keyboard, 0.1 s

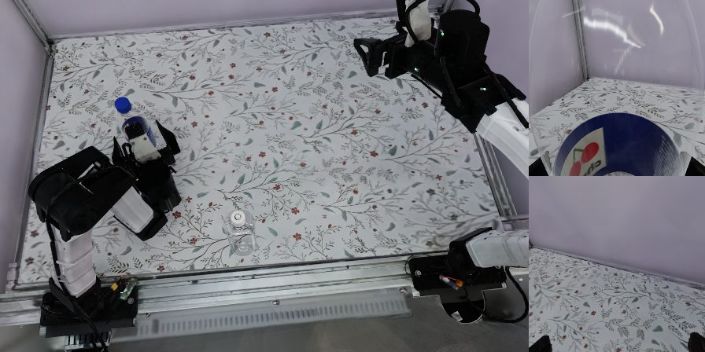R 214 627 584, -50 32 81, 86 9 50, 98. L -298 842 496, -45 1 89, 89 2 45, 98. Camera 949, -1 91 42, 100 1 0

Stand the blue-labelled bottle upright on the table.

-
